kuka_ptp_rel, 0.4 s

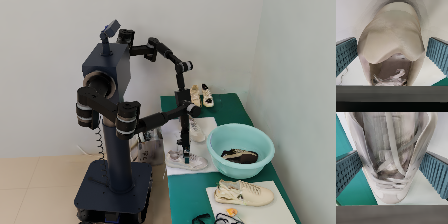R joints -9 57 -79 80 81 -133, 469 -233 60, 9 -1 -100, 0 100 -1, 72. L joints 12 47 -94 97 -61 7, 446 139 50, 20 -31 -93, 84 54 0, 84. Camera 491 -1561 1277, -8 82 -56, 99 10 0

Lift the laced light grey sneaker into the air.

R: PTP_REL {A1 -0.24, A2 0.02, A3 0.00, A4 -0.11, A5 -0.06, A6 0.01}
R: GRIP(37.0)
L: PTP_REL {A1 0.19, A2 0.15, A3 0.04, A4 0.08, A5 -0.04, A6 -0.01}
